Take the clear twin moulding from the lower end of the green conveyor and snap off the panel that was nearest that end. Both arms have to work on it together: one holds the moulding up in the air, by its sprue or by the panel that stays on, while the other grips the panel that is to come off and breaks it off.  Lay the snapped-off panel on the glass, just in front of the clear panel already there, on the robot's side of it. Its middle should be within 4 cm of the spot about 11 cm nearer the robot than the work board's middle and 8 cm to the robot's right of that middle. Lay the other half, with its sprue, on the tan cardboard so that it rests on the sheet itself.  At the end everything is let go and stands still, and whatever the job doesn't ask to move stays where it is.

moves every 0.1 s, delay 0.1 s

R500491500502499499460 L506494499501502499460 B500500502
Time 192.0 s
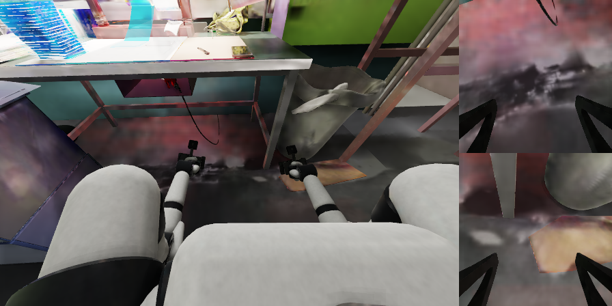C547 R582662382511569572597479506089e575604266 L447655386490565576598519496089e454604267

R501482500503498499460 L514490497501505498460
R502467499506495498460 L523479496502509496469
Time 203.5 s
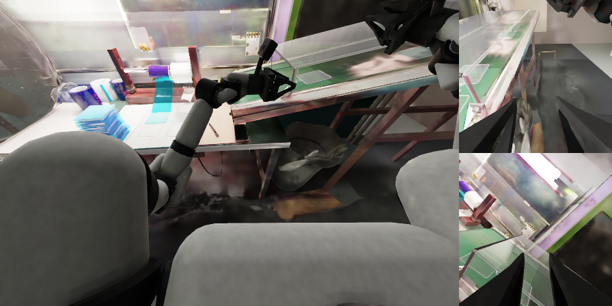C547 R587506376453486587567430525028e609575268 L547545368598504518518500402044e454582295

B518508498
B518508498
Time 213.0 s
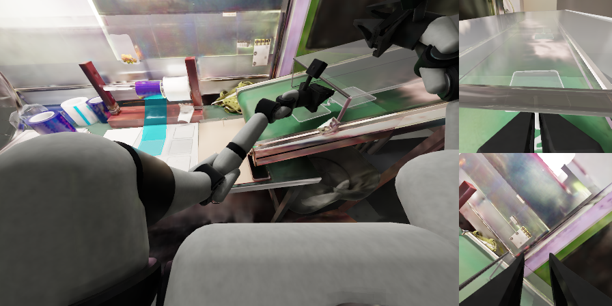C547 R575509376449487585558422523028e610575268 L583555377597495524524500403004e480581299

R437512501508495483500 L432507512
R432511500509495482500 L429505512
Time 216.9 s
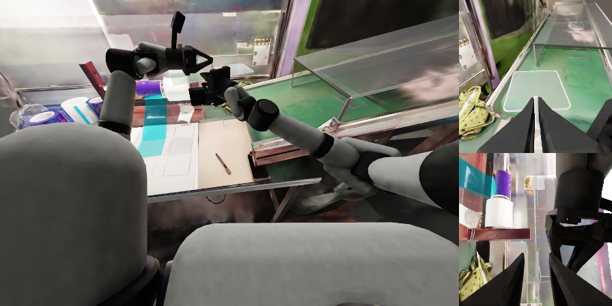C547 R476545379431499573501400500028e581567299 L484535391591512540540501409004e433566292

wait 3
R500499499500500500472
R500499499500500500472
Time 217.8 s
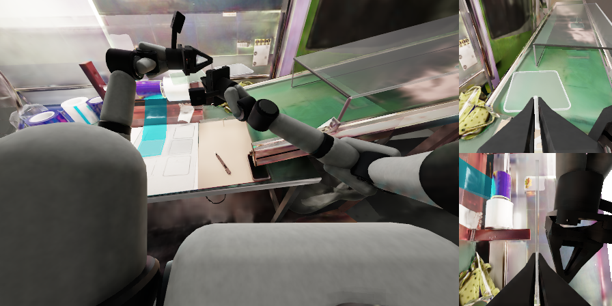C547 R476545379431499573500400499003e582566299 L484535391591512540540501408004e433566292

R500501500506500486498
R499503500507500482498
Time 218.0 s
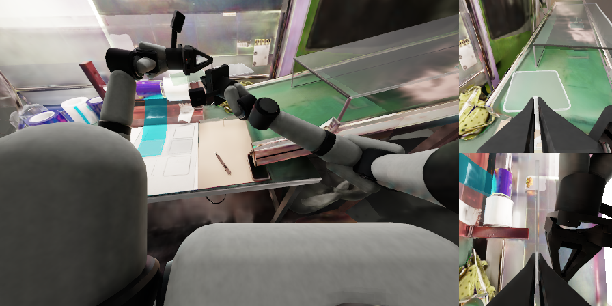C547 R476544379432502573492400495003e583563300 L484535391591512540540501408004e433566292

R498504499508499480498
R497506498508499479498
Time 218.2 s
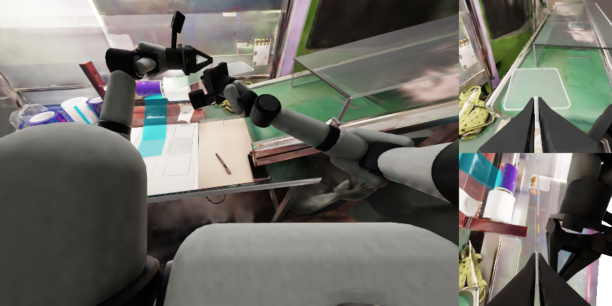C547 R475544378432506573479403488003e584558301 L484535391591512540540501409004e433566292

R498509499505500483498
R497510499503500487498
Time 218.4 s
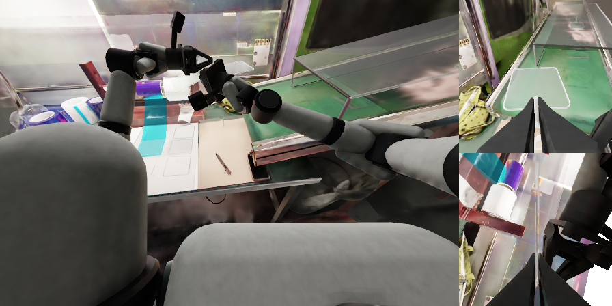C547 R474544378432510573468407482003e584554302 L484535391591512540540501409004e433566292

R501508501501501493498
R503502503500501497498
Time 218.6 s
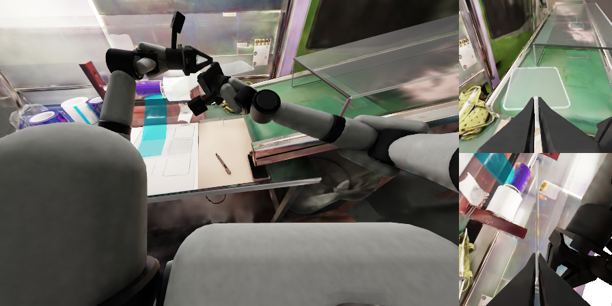C547 R473547377433513573462409482003e584552302 L484535391591512540540501409004e433566292

R502499501
hold
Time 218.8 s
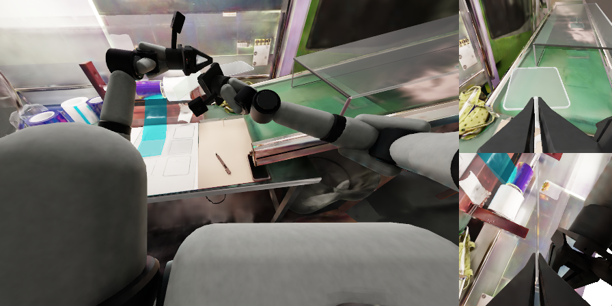C547 R474547378433513573462409482003e584552302 L484535391591512540540501409004e433566292

R502500501
hold
hold
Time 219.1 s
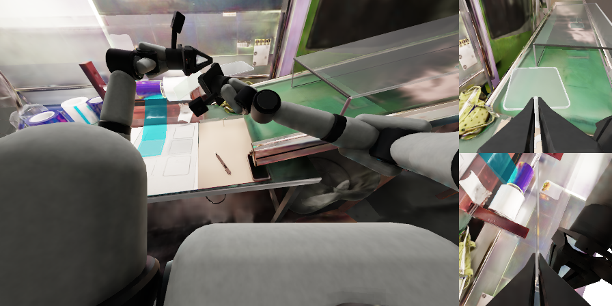C547 R474547378433514573462409482003e585552302 L484535391591512540540501409004e433566292

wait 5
R497507497
R496515494
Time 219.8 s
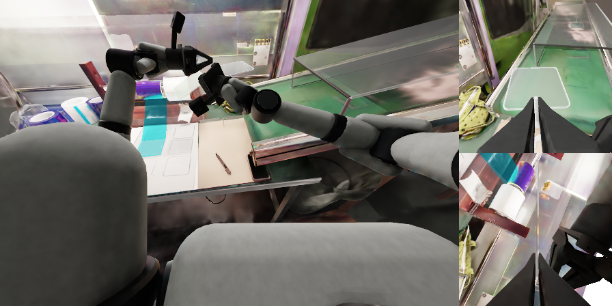C547 R474547378434514573461410482003e585552302 L484535391591512540540501409004e433566292

R490530487498502502498
R485542482495503504498
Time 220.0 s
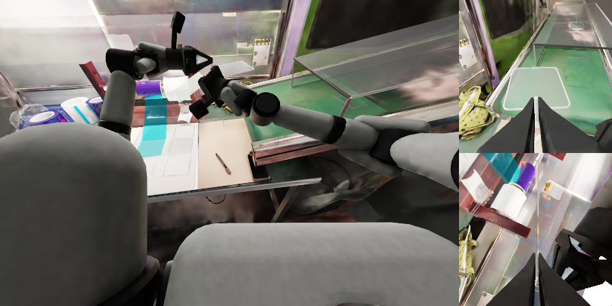C547 R474552377435514575460410483003e584554301 L484535391591512540540501409004e433566292

R475552476490505506498
R472554476488508508498
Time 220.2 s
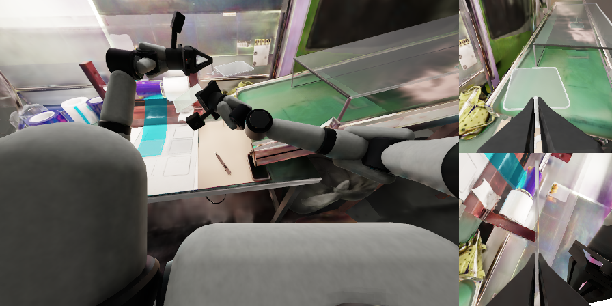C547 R470562372437516576463408489003e580560301 L484535391591512540540501409004e433566292

R468556475484509510498
R466555474482510512498
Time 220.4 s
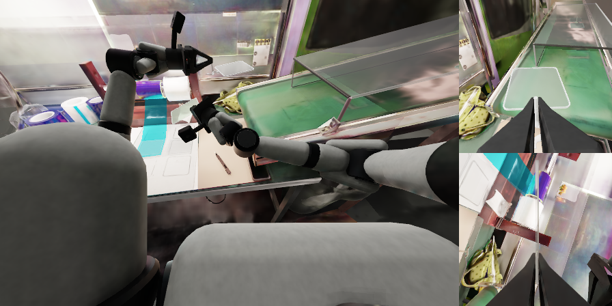C547 R464574368442521578468405502003e574568300 L484535391591512540540501409004e433566292

R466553475482511512498
R465554474482511511498
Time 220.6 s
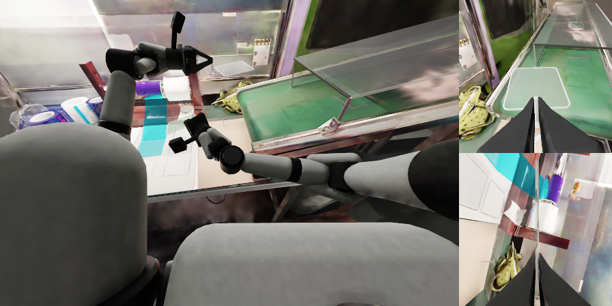C547 R458586364447526580476404516003e565577297 L484535391591512540540501409004e433566292

R468556476484510510498
R471555478487509510498
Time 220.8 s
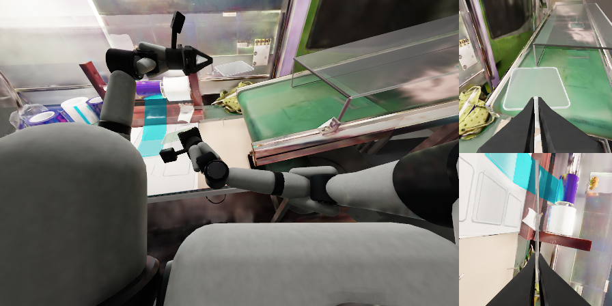C547 R452598359451533581484406528003e556584293 L484535391591512540540501409004e433566292

R478553482490506508498
R483552484492504506498
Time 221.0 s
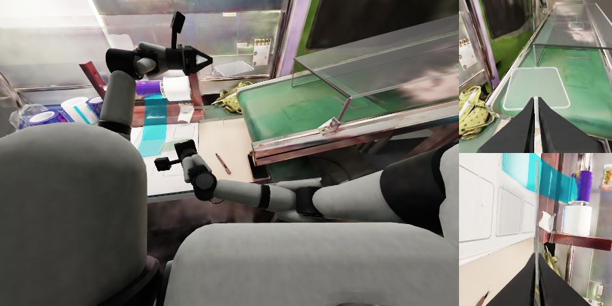C547 R448609356453536581490407536003e549590288 L484535391591512540540501409004e433566292

R489539490496502503498
R493528494498501502498
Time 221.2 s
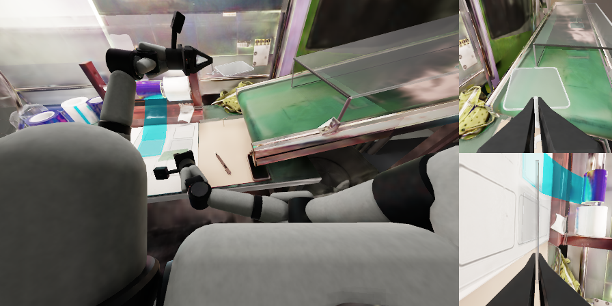C547 R447620354454539580492408539003e546593284 L484535391591512540540501409004e433566292

R495517496
R496513497
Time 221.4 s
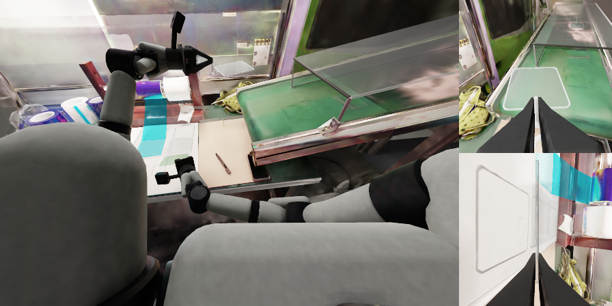C547 R446623354454538580492408539003e545595282 L484535391591512540540501409004e433566292

R496507497
R497501498
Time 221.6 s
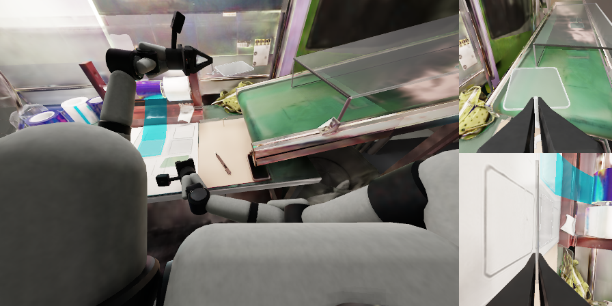C547 R446626353454538580492408539003e544595281 L484535391591512540540501409004e433566292

R497497499
R498498498
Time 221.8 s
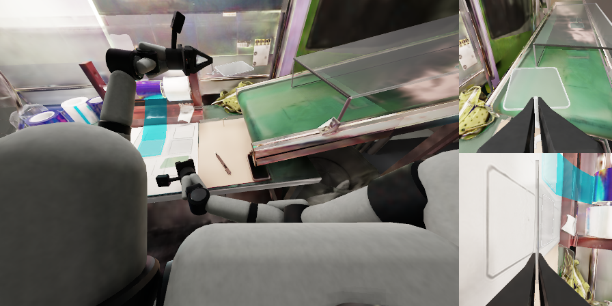C547 R446625353454538580493408539003e544595281 L484535391591512540540501409004e433566292

R498498498
R498498499
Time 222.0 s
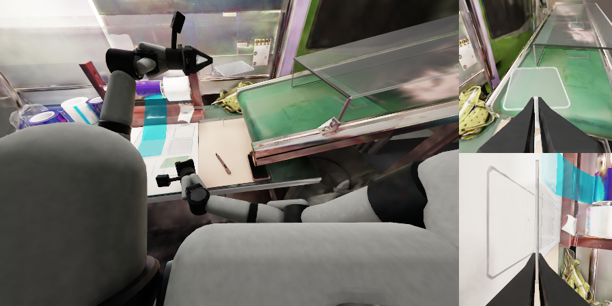C547 R446625353454538580493408539003e544595281 L484535391591512540540501409004e433566292

R498498499
hold
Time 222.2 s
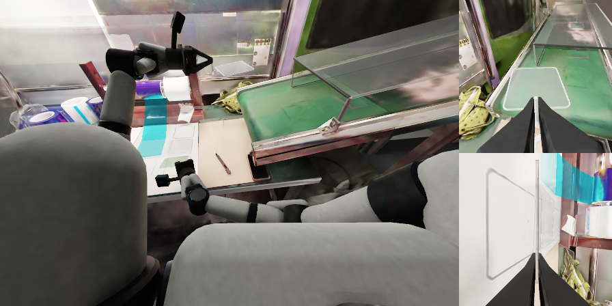C547 R445625353454537580493408539003e543595281 L484535391591512540540501409004e433566292

hold
hold
R500499499500500500540
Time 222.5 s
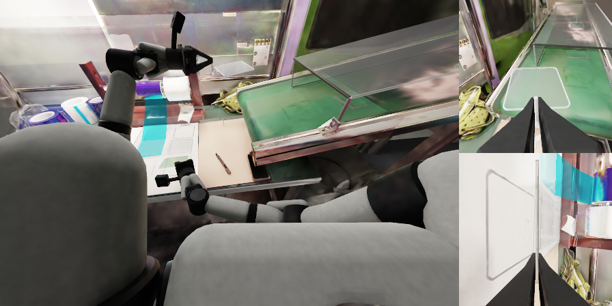C547 R445625353454538580493408539003e543595281 L484535391591512540540501409004e433566292

R500499500500500500540
R500499500500501500532
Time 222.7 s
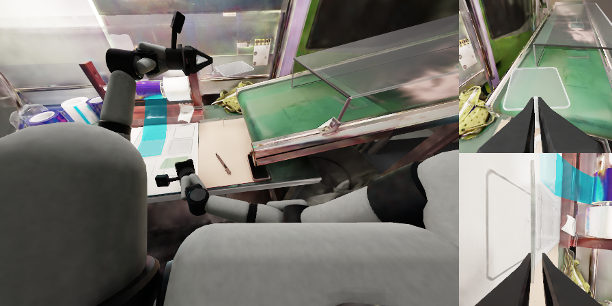C547 R445625353454538580493408539033e543595281 L484535391591512540540501409004e433566292

R500499500500500500511
hold
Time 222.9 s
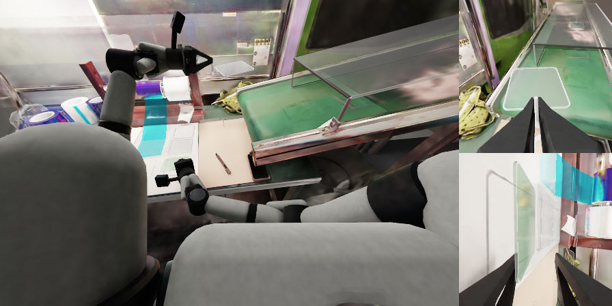C547 R445625353454538580494408539043e543595281 L484535391591512540540501409004e433566292

hold
hold
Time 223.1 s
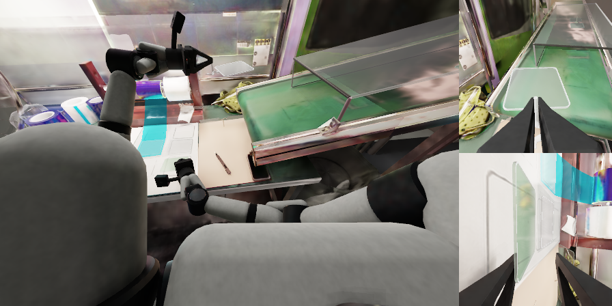C547 R445625353454538580494408539043e543595281 L484535391591512540540501409004e433567292

hold
L498508500499497501496
L496518500499495501496
R504499494 L492536499498490501496
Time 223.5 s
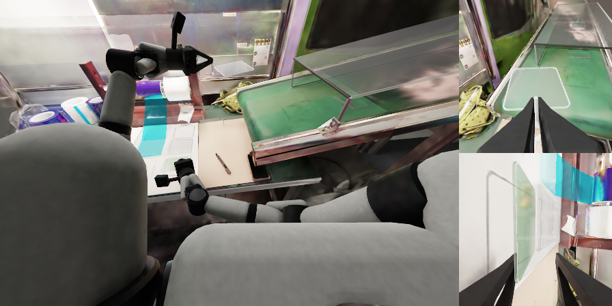C547 R445625353454538580494408539043e543596281 L485537391590513542542501409004e432569290

R507500487 L487551500498487501496
R514500477 L485564499497485502496
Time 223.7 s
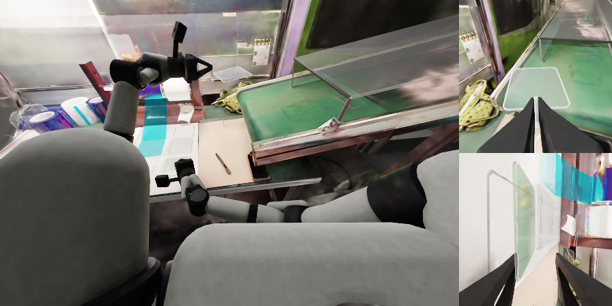C547 R446625351453537580494408539043e545596280 L483546391585514550551500414004e433575286

R518500472 L484570500497483502496
R530495470500492497500 L484570499498482502496
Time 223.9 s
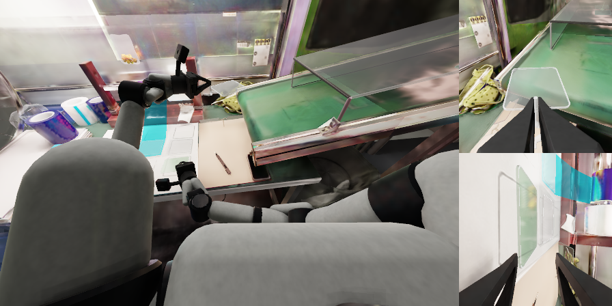C547 R449624345453537580494408539043e550597279 L479560391578517560561499420004e433583280

R540489472501484495500 L485569498497482502496
R550484480503478492500 L488569498497484502496
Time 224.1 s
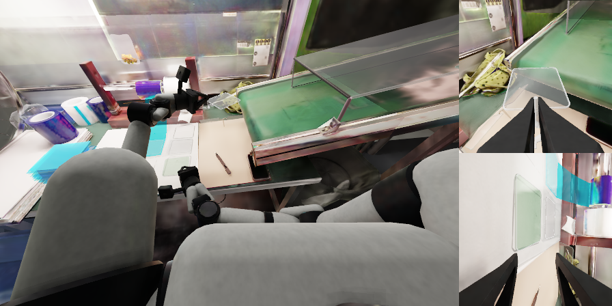C547 R455621338444537574489408537043e562595280 L475574391569520570571499430004e435590274

R552483485503476491500 L490568498499486501496
R546484488503478492500 L494569497499489500496
